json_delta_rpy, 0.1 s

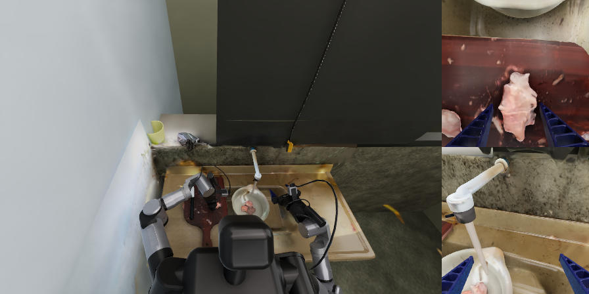R 437 -320 306, 92 26 -29, 28 -96 1, 103. L 417 58 142, 4 -26 -97, -99 -14 0, 58. Camera -76 64 1216, 68 -4 -73, -3 -100 3

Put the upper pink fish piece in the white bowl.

{"left": {"position": {"x": 0.4, "y": -0.2, "z": 0.9}, "grip": 0.34}}
